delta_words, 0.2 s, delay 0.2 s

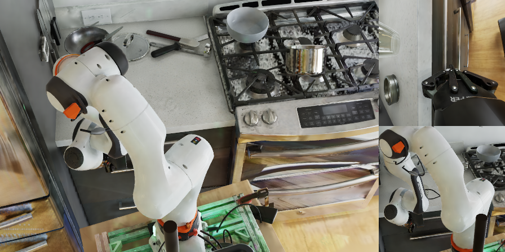R -282 1475 1031, 23 78 58, 13 57 -81, 1. Camera 1381, 0 78 62, 100 0 0

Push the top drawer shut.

R up 4 near 3 tipaway 0 open 26
